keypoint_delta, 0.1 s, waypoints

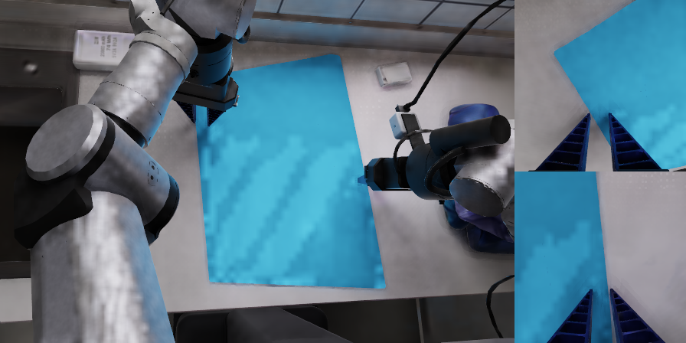R 344 707 158, -18 96 20, 98 17 7, 24. L 24 707 259, 7 98 -17, 97 -10 -20, 26. Camera 724, 17 96 22, 98 -18 0

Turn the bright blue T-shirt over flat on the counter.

R500500500524505500477497497 L498501500474503505525498495
